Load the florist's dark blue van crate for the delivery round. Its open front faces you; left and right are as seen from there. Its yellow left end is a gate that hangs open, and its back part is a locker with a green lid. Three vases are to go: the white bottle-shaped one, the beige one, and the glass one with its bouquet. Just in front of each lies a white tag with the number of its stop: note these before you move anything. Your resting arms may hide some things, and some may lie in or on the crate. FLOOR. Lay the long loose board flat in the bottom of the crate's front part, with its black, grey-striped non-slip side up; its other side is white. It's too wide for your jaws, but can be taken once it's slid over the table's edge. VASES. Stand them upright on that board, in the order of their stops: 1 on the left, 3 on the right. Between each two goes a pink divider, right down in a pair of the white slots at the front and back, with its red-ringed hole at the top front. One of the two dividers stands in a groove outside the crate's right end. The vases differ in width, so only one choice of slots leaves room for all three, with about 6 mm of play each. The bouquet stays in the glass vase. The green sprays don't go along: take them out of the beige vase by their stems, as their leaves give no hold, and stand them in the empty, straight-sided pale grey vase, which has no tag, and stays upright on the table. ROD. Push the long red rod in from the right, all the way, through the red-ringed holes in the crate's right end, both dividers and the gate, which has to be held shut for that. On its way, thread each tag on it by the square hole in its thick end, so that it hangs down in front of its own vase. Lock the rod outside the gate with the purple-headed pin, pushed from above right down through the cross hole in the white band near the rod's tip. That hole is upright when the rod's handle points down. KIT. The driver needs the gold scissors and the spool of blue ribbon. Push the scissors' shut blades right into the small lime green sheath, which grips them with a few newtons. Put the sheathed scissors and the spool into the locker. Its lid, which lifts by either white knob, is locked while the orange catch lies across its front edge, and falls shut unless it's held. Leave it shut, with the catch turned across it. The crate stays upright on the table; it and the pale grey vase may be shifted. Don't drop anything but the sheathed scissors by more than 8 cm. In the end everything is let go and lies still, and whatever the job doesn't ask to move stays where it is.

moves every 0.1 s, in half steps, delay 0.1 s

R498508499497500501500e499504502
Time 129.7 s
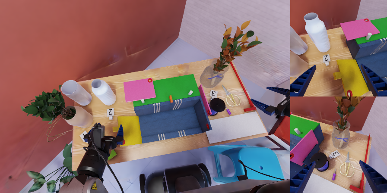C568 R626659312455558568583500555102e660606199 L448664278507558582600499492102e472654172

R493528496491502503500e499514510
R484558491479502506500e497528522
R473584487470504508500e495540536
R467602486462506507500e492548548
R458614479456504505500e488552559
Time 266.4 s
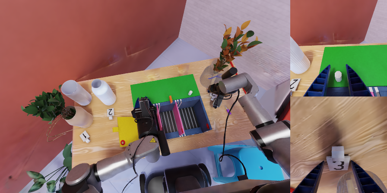C568 R604724340508598519408500539055e610639262 L486675316485538591599500517035e440635222

R497500501500498500460
R497500501500498500460
R497500501502500501460
R497500501502500501460
R500490494
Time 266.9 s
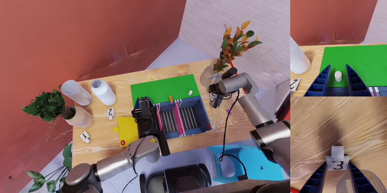C568 R603724341508598520408500538045e611639262 L486675316485538591599500517035e440635222

R503478490
R505476491
R504476493
R505474491
R505476491
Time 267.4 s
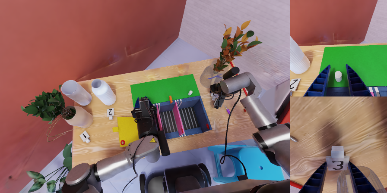C568 R603719339508598520407500538045e613640260 L486675316485538591599500517035e440635222

R504488495
R503496499
hold
hold
L497500503501498498500e500500500
L488500511499492491500e503500503
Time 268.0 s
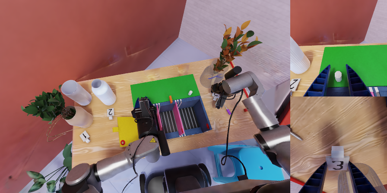C568 R604716338508598520407500538045e615640259 L486675316485538591599500517035e441635222

L476502522498482480500e505500510
L465498533500472473500e512502516
L458498539499466464500e514502521
L455498543497458455500e518502524
L451498543498450447500e522502530
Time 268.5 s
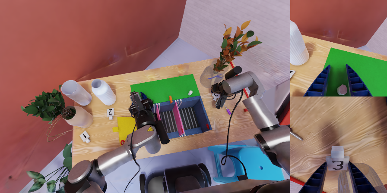C568 R604716338508598520407500538045e615640259 L478675323475546585589476539035e443636226

L458500541498446439500e524500530
L464502535496442432500e525500533
L477504528495438423500e527498534
L493506523494436419500e529496534
L512504516491434415500e531496535
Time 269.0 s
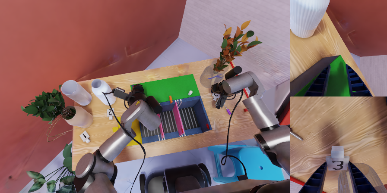C568 R604716338508598520408500538045e615640259 L471677331471569567527439574035e450636234

L535500509486436410500e534494533
L557492505483438407500e532494533
L573482502478442407500e532492531
L588470500474446408500e533492529
L595456498471452411500e532490527
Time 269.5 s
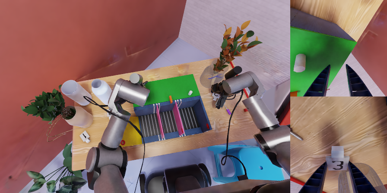C568 R604716338508598520408500538045e615640259 L485676332509589545437470572035e458634242

L597442497470460415500e530492524
L592430495469466419500e527492521
L584426493469474425500e524492518
L571426493472480435500e522494515
L559430493475486444500e519496512
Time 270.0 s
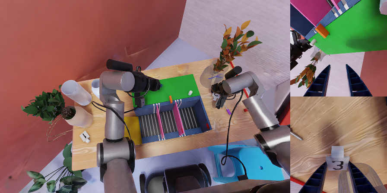C568 R604716338508598520408500538045e615640259 L510659330560574531423545545035e465632248

L544438493479490454500e515494511
L529454494483494467500e510496507
L515474498491498482500e506496506
L506490500496498492500e503498503
hold
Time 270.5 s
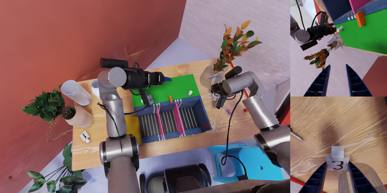C568 R604716338508598520408500538045e615640259 L519647328579556526438572532035e469631250

hold
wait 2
R489494501501496504490e502500501
R461476503502484515490e508502494
R429448505508468528490e515506486
R408416507517456534490e522510475
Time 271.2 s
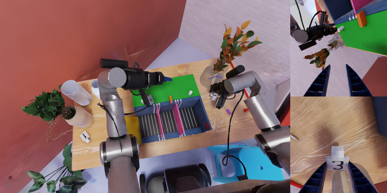C568 R598713338498598521405491529045e616640258 L519647328579556526439573531035e469632250

R403388501524448537490e526510470
R408366492533442535490e527510467
R424360481539442529490e527510467
R440370471538448520490e524508470
R459396469531460514490e520504477
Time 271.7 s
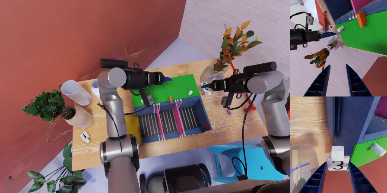C568 R573681335455583532411463473045e622643251 L519647328579556526439573531035e469632250

R479436479520476508490e512504483
R496478492508492502490e505502491
hold
hold
hold
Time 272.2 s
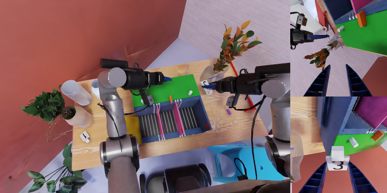C568 R569670331446577534419463455045e624643248 L519647328579556526439573531035e469632250

hold
R489500501504496501490e497504497
R460496502514488502490e489510495
R424488502525476506490e478516491
R396480499537468509490e468522488
R380470496543466511490e461524484
R375462491545466512490e459522485
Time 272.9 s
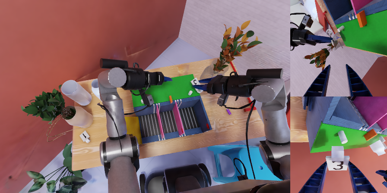C568 R552666332436565540431472433045e620646246 L519647328579556526439573531035e469632250

R382452489546470512490e459520485
R396452484542476513490e463518484
R419458485532484510490e471514487
R451474489519490506490e481508492
R481490494508496502490e492504498
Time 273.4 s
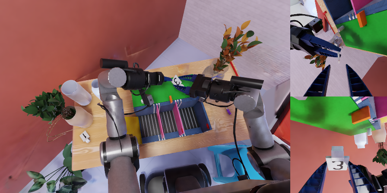C568 R527655330421543544449495414045e611651243 L519647328579556526439573531035e469632250

R496498499
hold
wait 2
L509508505502502501495
L516514509503502499495
L517516507
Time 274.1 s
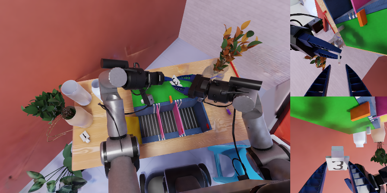C568 R526654329421542544450497413045e610651242 L520648329579555526439573532032e469632250

Re519492506 L517516505e490496499
Re523492507 L519516506e489496501
L513520504
L516516503
L516514503
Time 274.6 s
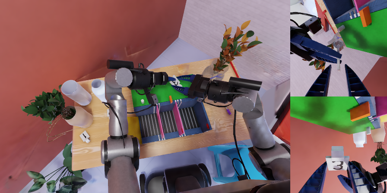C568 R526655329421542544450497413045e612650243 L525651331580555526440573532031e469631250

L513514504
L511512504
Re515494505 L508506502e491494501
Re513494504 L504504501499500502469e487492500
L496506501499500502469
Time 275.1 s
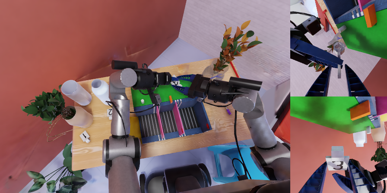C568 R526654329421542544450496414045e614650244 L528653331580554526440573532023e470632250

L498502499500500500484
hold
hold
hold
R500502500500500500517
R500502500500500500517
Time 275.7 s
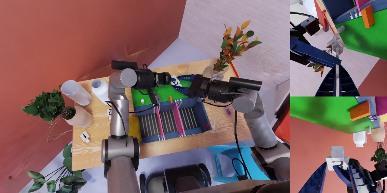C568 R526654329421542544450497413046e614649244 L527654331580555526439573532005e469631250

R500502500500500500515
hold
hold
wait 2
R505498497
R509496497
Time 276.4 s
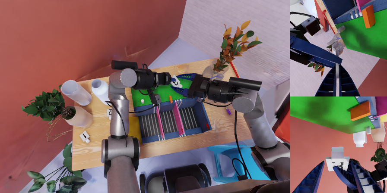C568 R526654329421542544450497413061e615649244 L528653331580555526440573532005e469631250

R512494495
R510494495
R510494495
R509494497
R507496498
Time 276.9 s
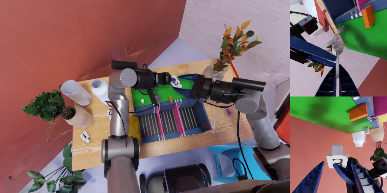C568 R528653328421542544450497413061e616649243 L528653331580555526439573532005e469631250

R507496498 Le489492501
R508494496 Le487492500
R509494497
R510494495
R510494495
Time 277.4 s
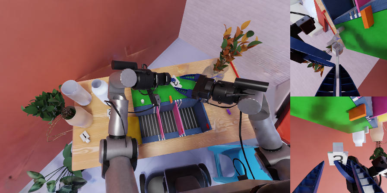C568 R529652327421542544450497413061e617649242 L527654331579555526439573532005e468631250

R509494497
R509496497
R507496498
R503498499
hold
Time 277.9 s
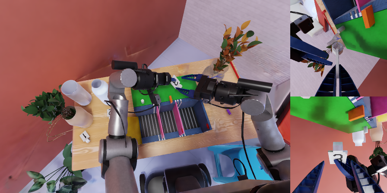C568 R531652326421542544450497413061e618649240 L527654331580555526439573532005e468631250

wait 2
R518502495496504505500e492510479
R560516483488516513500e475530432
R597536471483526516500e460540393
R590538473484524512500e464528407
R548520488492512506500e482510457
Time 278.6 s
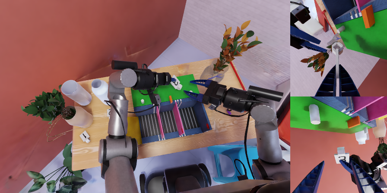C568 R544656322423540549442486420061e614654229 L527654331580555526439573532005e467631250

R511502497
hold
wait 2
R508506507499502497500e499500502
R535526528499508491500e503498509
R573550554495516484500e507496519
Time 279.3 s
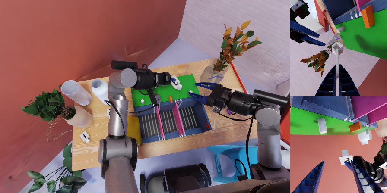C568 R549659323425541552438484423061e612655225 L527654331580555526439573532005e467631250

R612570572493524477500e512494529
R644580582490528472500e514490536
R674588581485532468500e515486545
R697588574483536467500e519484548
R709586554480538469500e518480550
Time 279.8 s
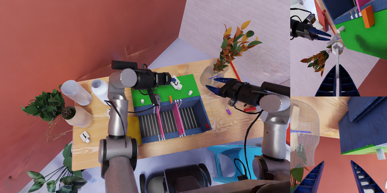C568 R585680341452563562419496442061e615653233 L527654331580555526439573532005e467631250

R712584532475536471500e518478552
R701576508471534478500e519474554
R682570487469534484500e518472550
R654566470470530489500e515472546
R620558458470524495500e514474542
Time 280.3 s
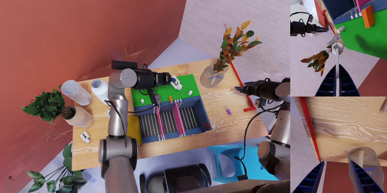C568 R637702343488585552405506469061e620647245 L527654331580555526439573532005e467631250

R590552454473520500500e513474538
R562542456477516501500e509476532
R537534461480510504500e507480525
R519524472486506506500e507484519
R509512486492504504500e503492511
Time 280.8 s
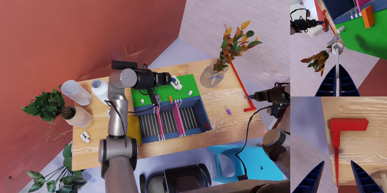C568 R657714331495595532402501482061e623641253 L527654331580555526439573532005e467631250

R501504496e499498504
hold
hold
hold
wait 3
R499512502500500500475
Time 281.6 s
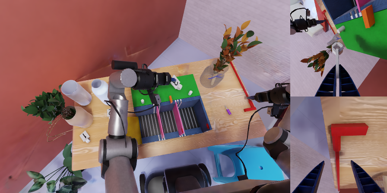C568 R657715330495595530401500484061e623640254 L527654331580555526439573532005e467631250

R499524502500500500475
R499528502500500500485
R501516503
R500516500
R499520502
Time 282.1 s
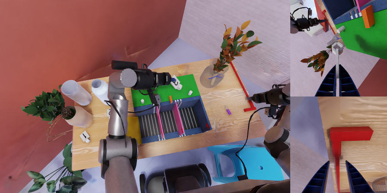C568 R657720330495595530401500483037e624639255 L527654331580555526439573532005e467631250

R498524499
R499518502
R499508502500500500463
R499502502502500501463
R501500503502500501478
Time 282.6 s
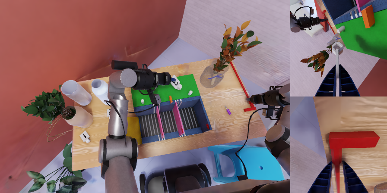C568 R657724330495595530401500483022e624638256 L527654331580555526439573532005e467631250

R502500501500500500489
R502500501500500500489
R502500501501500498489
R502488501
R500476500
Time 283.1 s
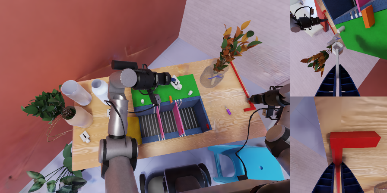C568 R657724330494595531401500483011e624638256 L527654331580555526439573532005e467631250

R502470501
R500480500
R501480498
R499476497
R502470501
